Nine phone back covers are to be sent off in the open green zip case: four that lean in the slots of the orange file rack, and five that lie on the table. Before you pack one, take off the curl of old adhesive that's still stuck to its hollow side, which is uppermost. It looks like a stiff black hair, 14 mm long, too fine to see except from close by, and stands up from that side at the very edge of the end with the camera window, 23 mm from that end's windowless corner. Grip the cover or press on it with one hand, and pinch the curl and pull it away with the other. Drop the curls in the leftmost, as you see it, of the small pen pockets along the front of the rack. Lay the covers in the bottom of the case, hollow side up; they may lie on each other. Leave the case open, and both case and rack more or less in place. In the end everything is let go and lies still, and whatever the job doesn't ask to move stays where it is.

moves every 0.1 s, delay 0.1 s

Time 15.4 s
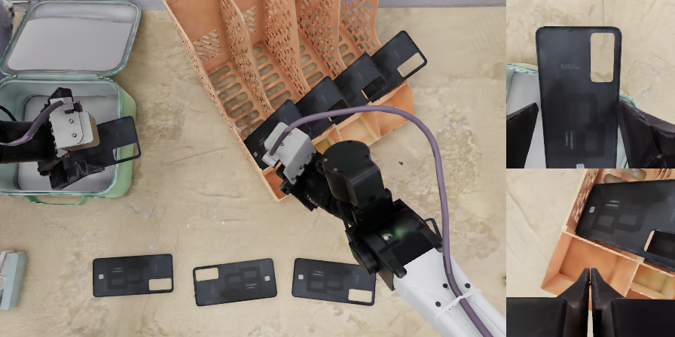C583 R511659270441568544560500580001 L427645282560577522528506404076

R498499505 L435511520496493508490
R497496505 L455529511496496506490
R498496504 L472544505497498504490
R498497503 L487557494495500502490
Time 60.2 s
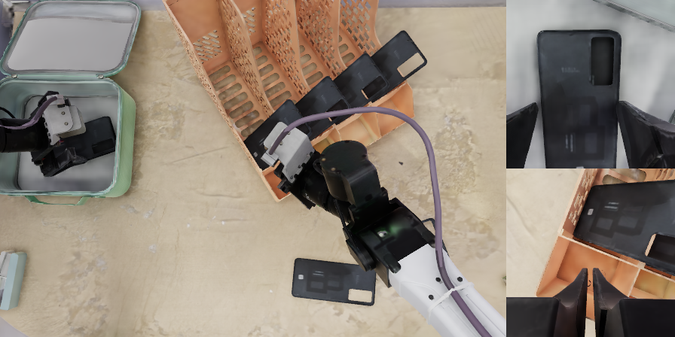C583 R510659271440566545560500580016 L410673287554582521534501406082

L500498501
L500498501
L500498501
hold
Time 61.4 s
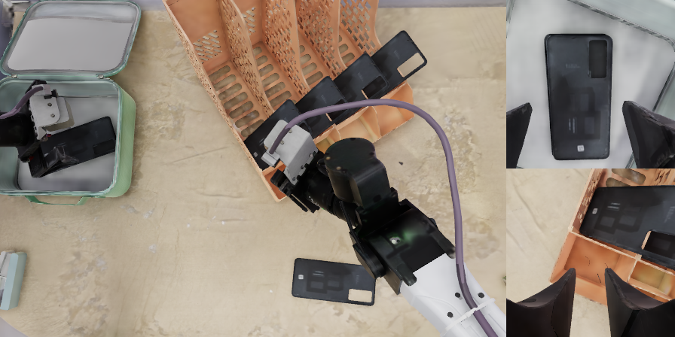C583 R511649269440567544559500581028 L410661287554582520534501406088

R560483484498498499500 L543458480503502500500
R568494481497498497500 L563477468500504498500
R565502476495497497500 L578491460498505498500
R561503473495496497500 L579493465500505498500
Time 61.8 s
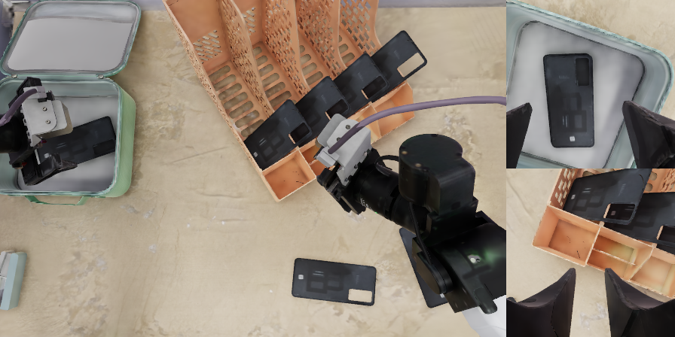C583 R527640269439564548561498580028 L421649280555581520530503405088

R552502476495497498500 L575494470503503499500
R544502478496497499500 L572496473503502499500
R529504481496497499500 L572499473503502499500
R519505482496498500500 L572501474504501499500
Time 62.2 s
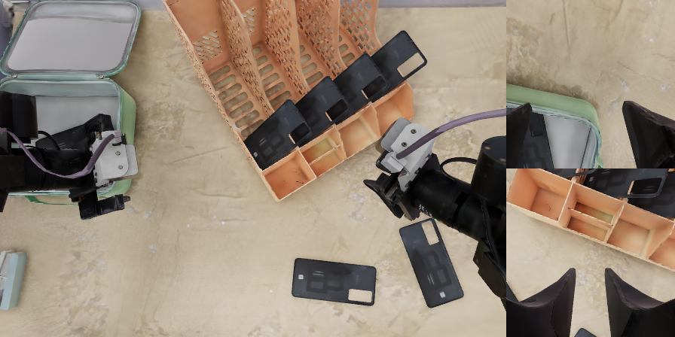C583 R544638267441565548562497579028 L446649266557581513521501402088

R509506483496498500500 L573504474504501499500
R504505485496498500500 L573505474503500499500
R503505486496498500500 L573505476504500498500
R503506486496499500500 L573506476503500498500
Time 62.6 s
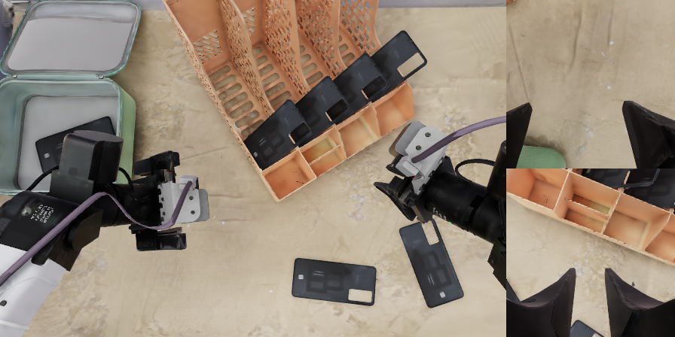C583 R547637266441565548561497579028 L470652253558581508512501401088

R503506487496499501500 L573507474503500498500
R503506488496500501500 L575506474503500497500
R503505489497500501500 L576506473504500497500
R501503492 L576507473503500497500
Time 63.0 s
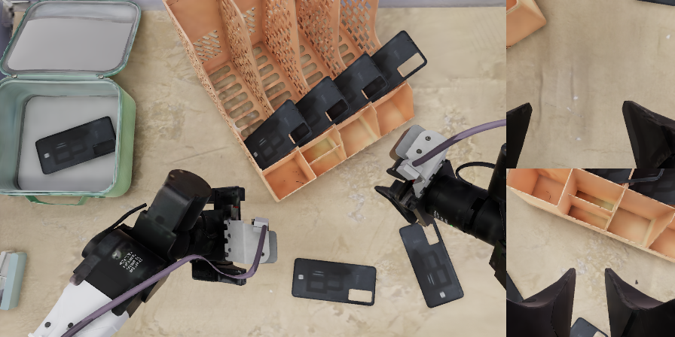C583 R547638264440566546560499580028 L495656239559581503503502400088

R500502496 L576511473502500498500
L576515473501500499500
L578512474501500498500
L582505476503500496500
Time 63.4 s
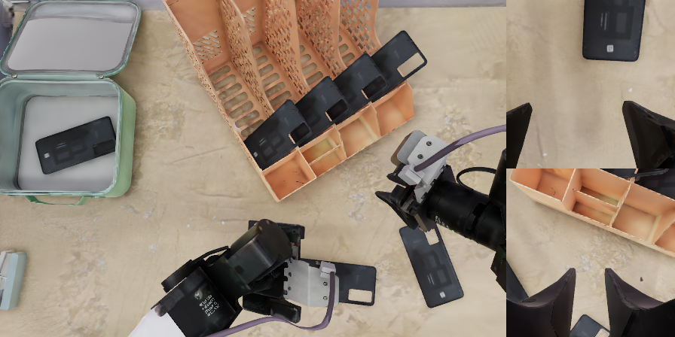C583 R547639263440566545560500580028 L513661227557582498495501400088

L578500480504500494500
L573500482504500494500
L557505489503500494500
L546511495503499494500
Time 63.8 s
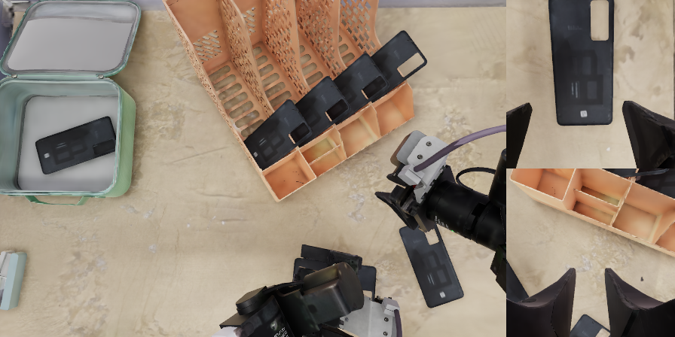C583 R547639263440566545560500580028 L534664216558581495488502401088

L529514502502498496500
L519515504502497497500
L516506505502497497500
L515500505502497496500
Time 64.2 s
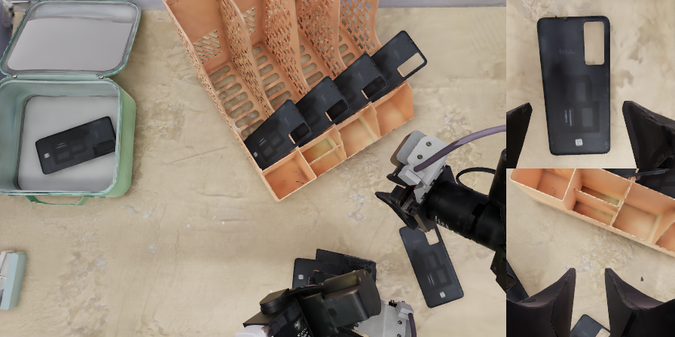C583 R547639263440566545560500580028 L538670215558582495488502401088

L513499505502497497500
L512499504501498497500
L512499503501498497500
L512499503501498497500
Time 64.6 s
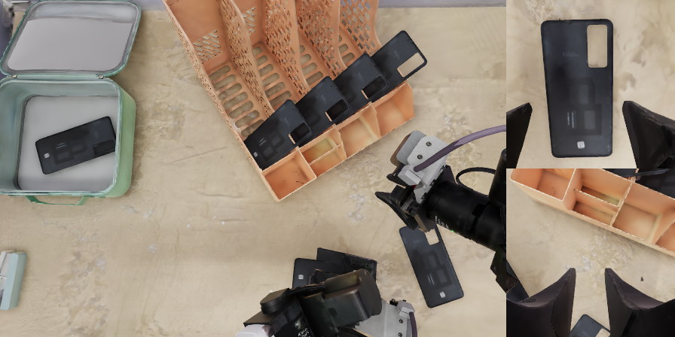C583 R547639263440566545560500580028 L539670216558581496488503401088

L511499503501498497500
L510497503501499498500
L508495502
L505495501
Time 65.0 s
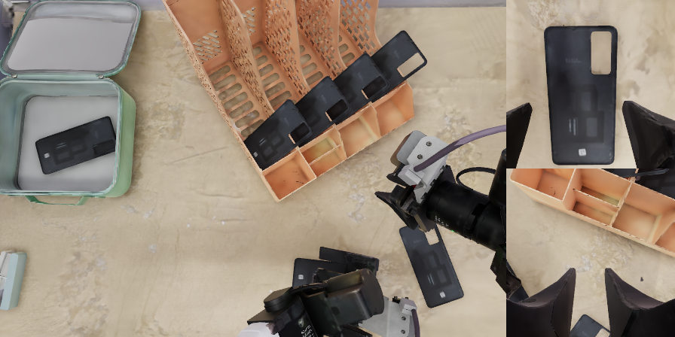C583 R547639263440566545560500580028 L541671216559580497490504401088

hold
L498501499
L498501499
L498501499
L498501499
L498501499
L498501499
L498501499
L498502499
L498501499
L498501500
L498501499
L498501499
L498501500
hold
L498507499
L498511499499499502500
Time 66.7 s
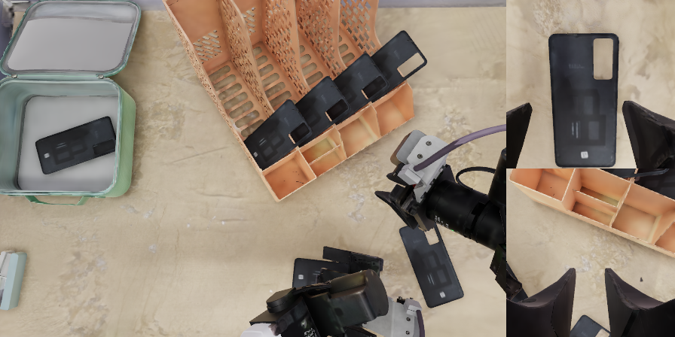C583 R547639263440566545560500580028 L542670216560580497490504401088

L497512498
L498515498
L498516498499499502500
L498516498
L499515499499499502500
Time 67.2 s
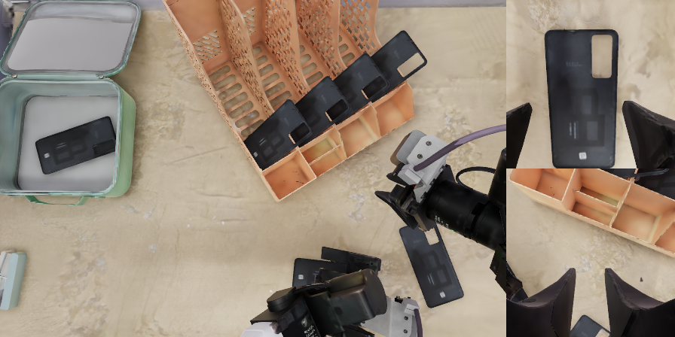C583 R547639263440566545560500580028 L542672216559581497490503401088

L500514500
L501514500499499502500
L501513500
L502510501
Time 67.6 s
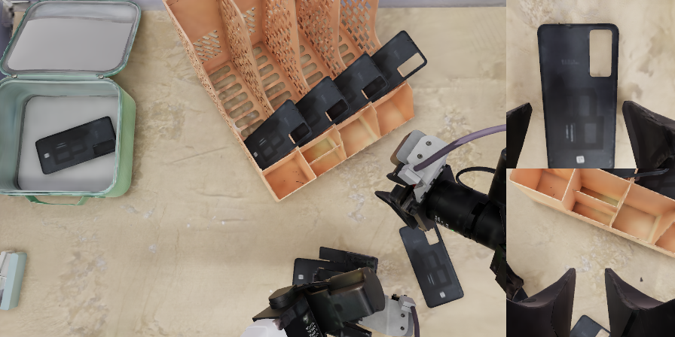C583 R547639263440566545560500580028 L541676216556583496490502401088

L503505501
L504503501
L504502501
L504502501
L504503502
L504502501
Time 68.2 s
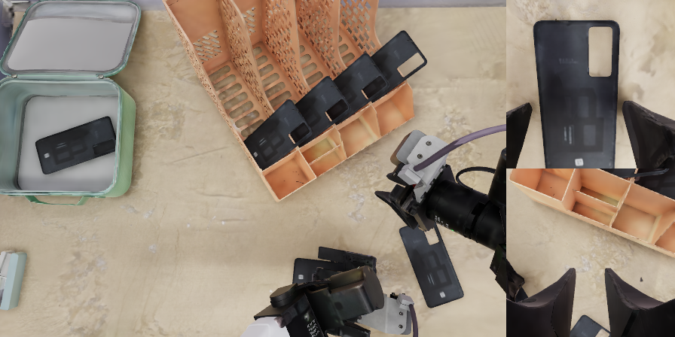C583 R547639263440566545560500580028 L541677216556583496490502400088

L503502501
L501502501
L501502500
L500502500
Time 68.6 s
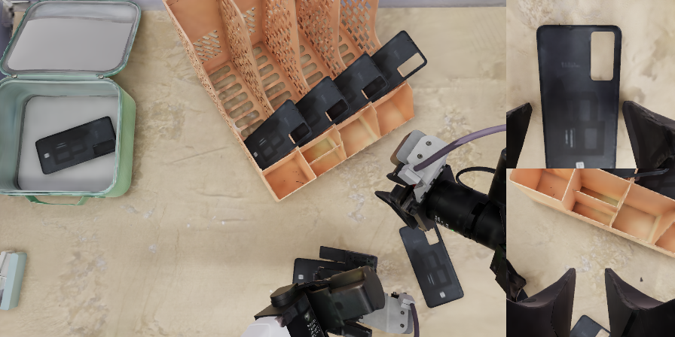C583 R547639263440566545560500580028 L542676216557582496491502400088

L499503500
L499502500
L499502500500500501472
L499502500500500501472
L499502501500500501479
